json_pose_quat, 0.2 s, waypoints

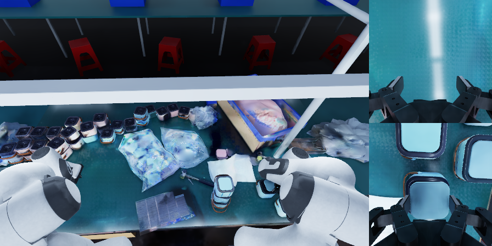R 331 -510 109, -1 1 -100, -100 -4 1, 61. L 361 561 140, 0 -1 -100, -100 7 0, 85. Camera -61 11 1114, 65 -4 -76, -5 -100 1
{"right": {"position": [0.331, -0.510, 0.109], "rotation": [0.002, 0.721, -0.693, -0.005], "gripper": 0.061}, "left": {"position": [0.361, 0.561, 0.140], "rotation": [0.002, 0.680, -0.733, 0.002], "gripper": 0.085}}

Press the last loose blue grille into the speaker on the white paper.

{"right": {"position": [0.335, -0.505, 0.114], "rotation": [-0.002, 0.709, -0.705, -0.001], "gripper": 0.040}}
